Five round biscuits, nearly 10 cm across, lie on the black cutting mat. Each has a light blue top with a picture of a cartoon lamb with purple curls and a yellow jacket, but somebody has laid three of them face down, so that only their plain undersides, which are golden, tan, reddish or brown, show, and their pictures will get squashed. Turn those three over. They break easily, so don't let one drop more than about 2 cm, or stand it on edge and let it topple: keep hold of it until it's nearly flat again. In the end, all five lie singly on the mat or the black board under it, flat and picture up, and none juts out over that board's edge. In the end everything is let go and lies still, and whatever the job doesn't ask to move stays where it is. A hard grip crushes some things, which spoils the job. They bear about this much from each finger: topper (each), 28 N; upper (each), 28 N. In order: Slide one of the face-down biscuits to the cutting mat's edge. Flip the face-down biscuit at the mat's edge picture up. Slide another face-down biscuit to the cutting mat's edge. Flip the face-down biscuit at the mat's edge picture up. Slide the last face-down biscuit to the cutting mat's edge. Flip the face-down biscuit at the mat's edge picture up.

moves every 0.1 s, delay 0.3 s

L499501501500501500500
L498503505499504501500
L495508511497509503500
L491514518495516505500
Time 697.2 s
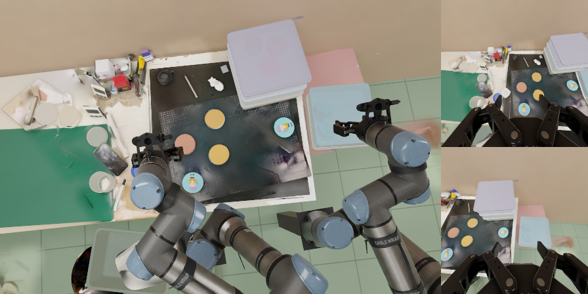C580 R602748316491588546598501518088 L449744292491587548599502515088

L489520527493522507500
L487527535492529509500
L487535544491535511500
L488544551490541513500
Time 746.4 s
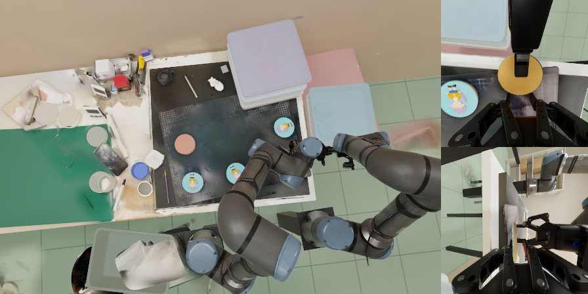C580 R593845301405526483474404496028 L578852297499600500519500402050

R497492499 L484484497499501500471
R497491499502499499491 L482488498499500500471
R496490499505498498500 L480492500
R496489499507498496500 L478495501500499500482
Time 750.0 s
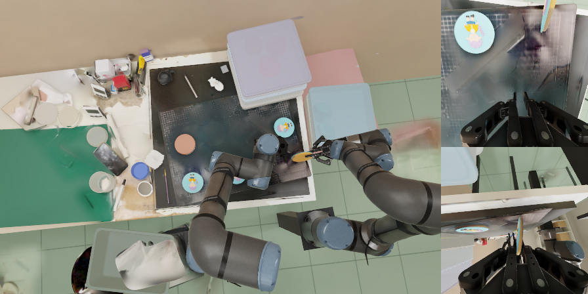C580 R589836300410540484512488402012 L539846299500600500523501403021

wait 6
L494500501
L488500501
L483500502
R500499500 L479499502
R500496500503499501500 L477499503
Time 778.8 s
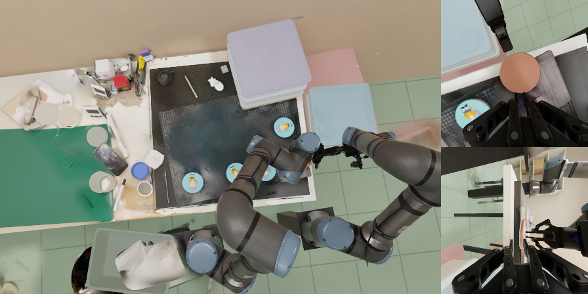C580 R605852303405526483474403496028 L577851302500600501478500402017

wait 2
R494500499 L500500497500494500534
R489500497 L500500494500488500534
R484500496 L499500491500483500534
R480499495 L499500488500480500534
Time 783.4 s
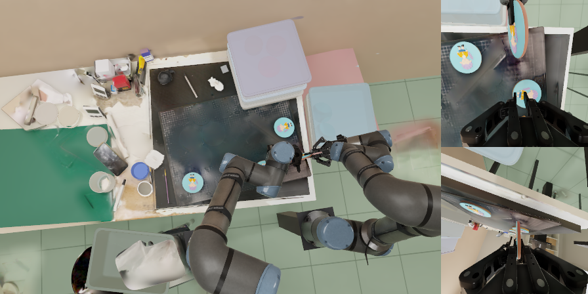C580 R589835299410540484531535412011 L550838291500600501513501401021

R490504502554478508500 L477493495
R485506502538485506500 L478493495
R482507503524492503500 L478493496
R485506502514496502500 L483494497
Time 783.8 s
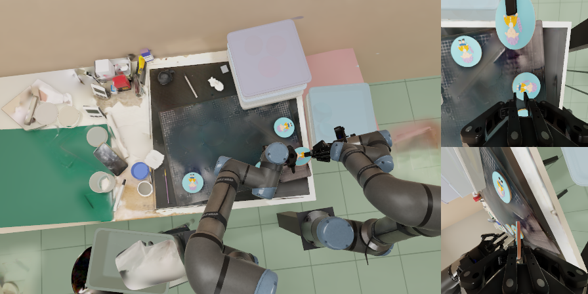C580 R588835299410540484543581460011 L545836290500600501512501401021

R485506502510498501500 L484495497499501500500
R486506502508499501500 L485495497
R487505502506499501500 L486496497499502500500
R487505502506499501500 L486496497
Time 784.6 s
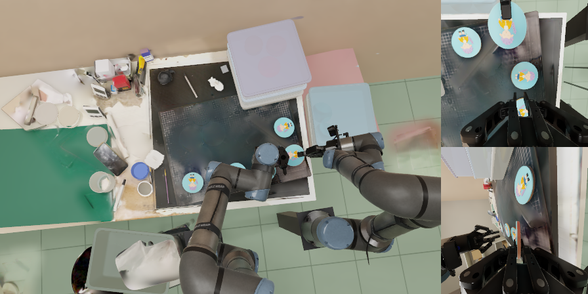C580 R581838300409541488542590492011 L537833288500600500510500400021

R491504501504500501500 L492498498
R492503501504500501500 L493499498
R492503501503500500500 L494499499
R493503501503500500500 L495499499
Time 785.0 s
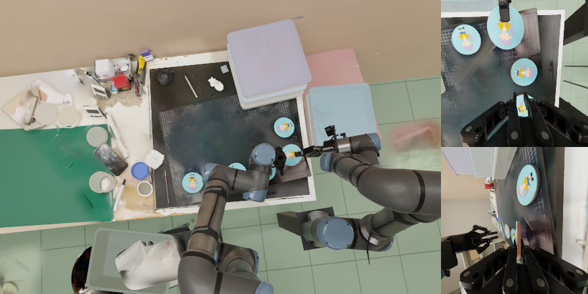C580 R579839301409540489541591495011 L534832288500600500509500400021

R494503501 L495499499
R495502500 L496500499
R495502500502500500500 L497500499
R496502500 L498501499
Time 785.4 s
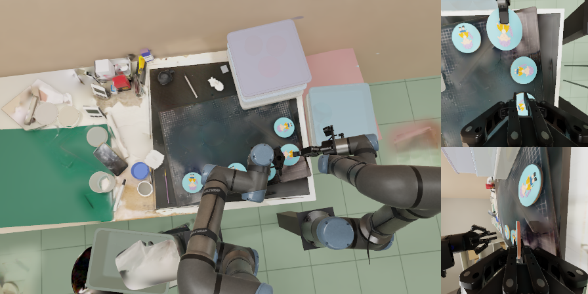C580 R577839301409541490541591498011 L533831287500600500509500400021

R496502500
R496502500502499501500
R496502500
R496502500
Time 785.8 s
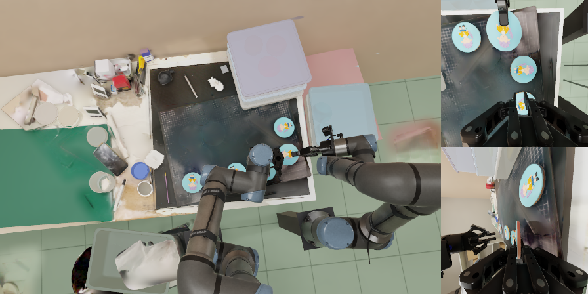C580 R576840301409541491541591500011 L532831287500600500509500400021

R496502500
R496502500502500500500
R496502501
R496502501
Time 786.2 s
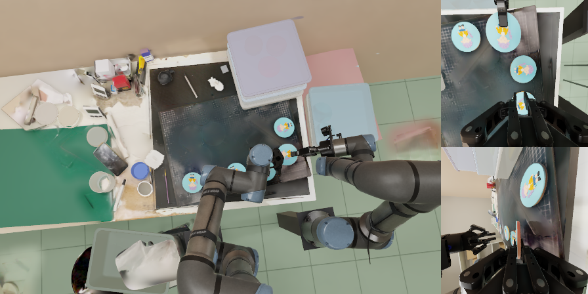C580 R575840301409540491540591501011 L532831287500600500509500400021

R496502501
R497501500
R498501500
hold
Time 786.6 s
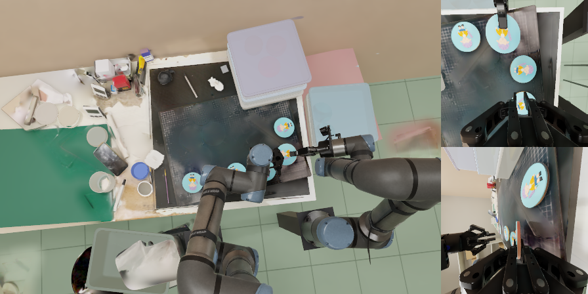C580 R574841301409541492540591503011 L532831287500600500509500400021

hold
hold
R501505499
R502510499
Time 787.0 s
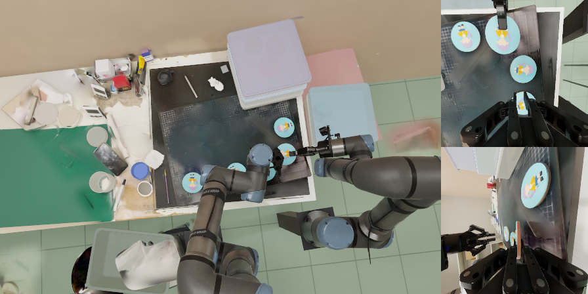C580 R573841302409541492541591503011 L532832287500600500509500400021

R502511500
R502511500
R501508501501500497517
R499506501501500494517
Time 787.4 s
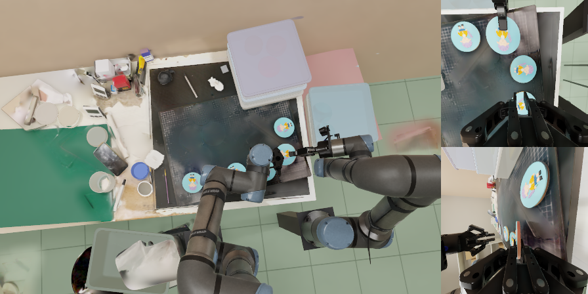C580 R573842301409541492540591503011 L532832287500600500509500400021

R502506501502500490517
R504507500502500488517
R508507501502500488510
R511507501501500489500
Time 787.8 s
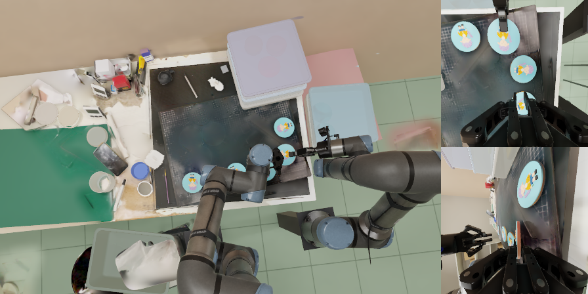C580 R574844301410542492542591503014 L532832287500600500509500400021

R514506502501500490500
R515505502501500491500
R515504502501500488500
R515503502501500485500
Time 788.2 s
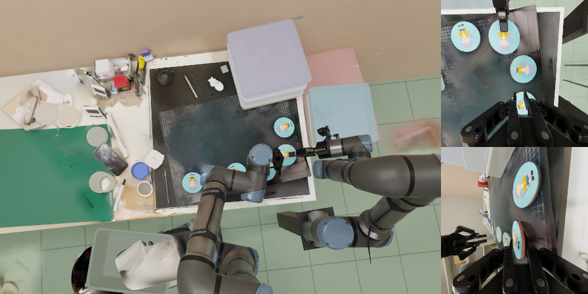C580 R575846301414551492551586504028 L532832287500600500509500400021

R514502502502500480500
R514502502502500477500
R514502502502500476500
R515502502502500477500
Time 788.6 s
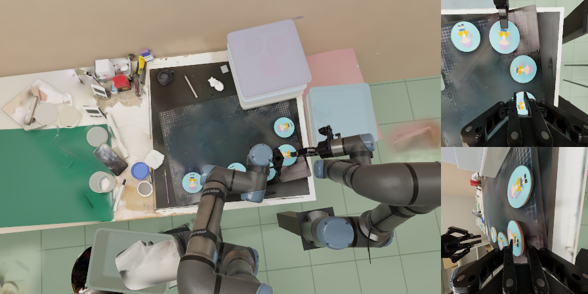C580 R578847302420559493559581505028 L532832287500600500509500400021

R516497502502501483500
R517492502501501488500
R515487501501500493500
R512483501501500496500
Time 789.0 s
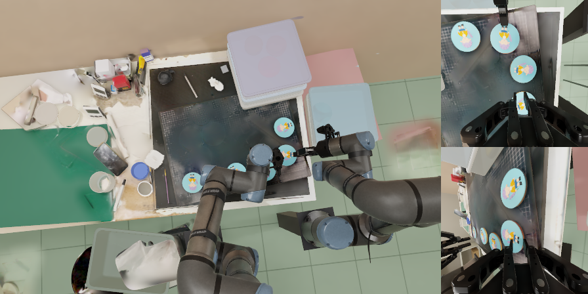C580 R582848302432573494573568506028 L532832287500600500509500400021

R510480502
R509479502
R508478502500500500540
R508477501500500500540
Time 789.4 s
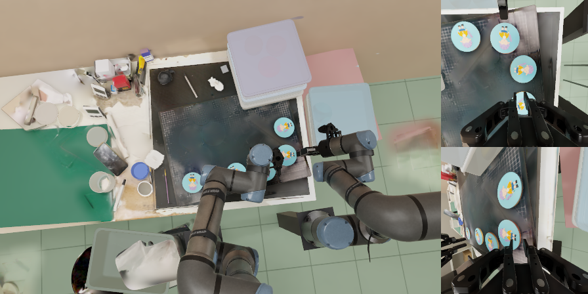C580 R585845302438578494578562507028 L532832287500600500509500400021

R507476501500500500540
R507476501500500500540
R507476501500500500540
R507476501500500500538
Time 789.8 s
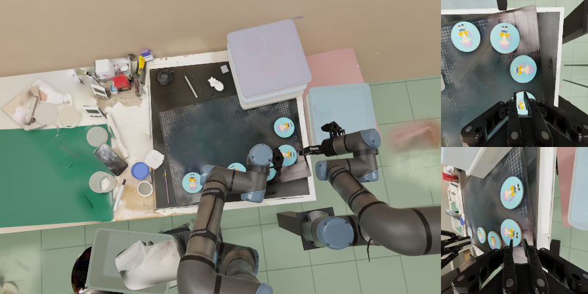C580 R587841303438579494578562507028 L532831287500600500509500400021

R507476501500500500524
R507476501501500500520
R506481501501500500516
R504487501501500500506
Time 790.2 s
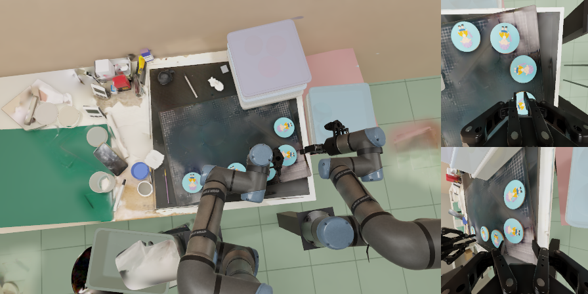C580 R588835303438579494578562507070 L532831287500600500509500400021

R503492501
R502496501
R501497501
R501498501
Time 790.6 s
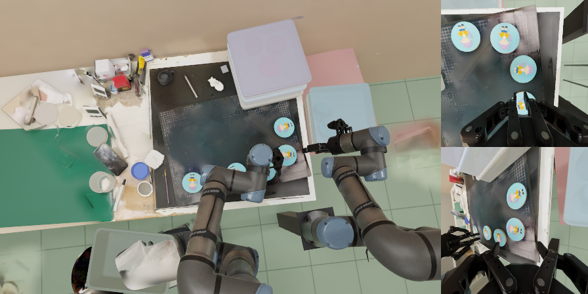C580 R589831303438579494578562507088 L532831287500600500509500400021

hold
hold
hold
hold
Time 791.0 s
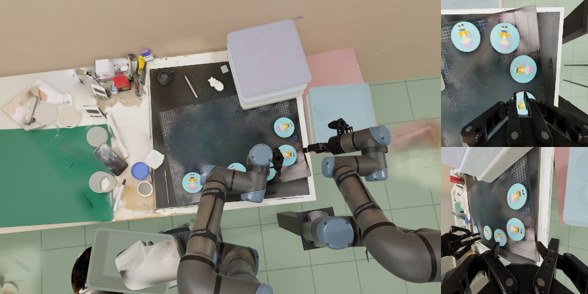C580 R590830303438579494578562507088 L532831287500600500509500400021

hold
hold
hold
hold
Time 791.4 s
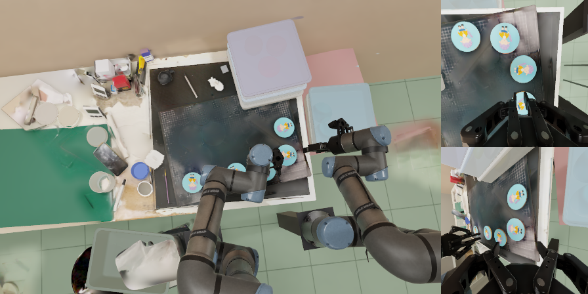C580 R590830303438579495578562507088 L532831287500600500509500400021

hold
hold
hold
hold
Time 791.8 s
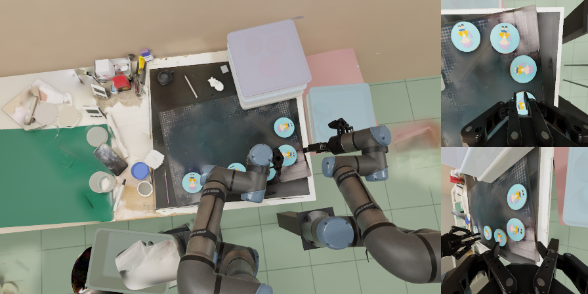C580 R590830303438579495578562507088 L532831287500600500509500400021

hold
hold
hold
